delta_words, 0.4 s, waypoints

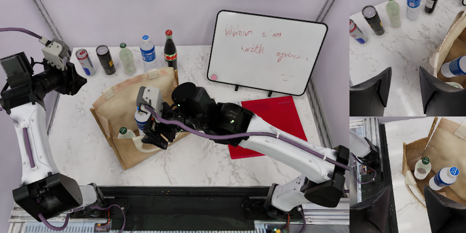R -99 632 308, -89 42 15, 17 1 99, 52. L -335 652 511, 42 44 79, 89 -1 -46, 44. Camera 970, -3 87 48, 100 4 0

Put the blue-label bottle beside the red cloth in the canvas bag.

R right 0 tipaway 0 open 1 L left 5 down 5 away 2 tipnear 1 ccw 1 open 1
